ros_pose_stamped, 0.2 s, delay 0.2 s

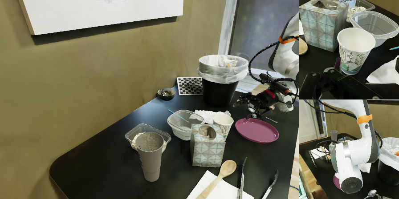R 407 -154 133, 55 73 -40, 82 -56 12, 88. Camera 214 607 581, 63 -61 -47, -71 -70 -5
pose: {position: {x: 0.4069, y: -0.1544, z: 0.1333}, orientation: {x: -0.723, y: -0.419, z: -0.506, w: 0.212}}
gripper: {position: 0.0882}

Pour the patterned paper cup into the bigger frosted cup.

pose: {position: {x: 0.3980, y: -0.1505, z: 0.1370}, orientation: {x: -0.731, y: -0.413, z: -0.494, w: 0.225}}
gripper: {position: 0.0881}
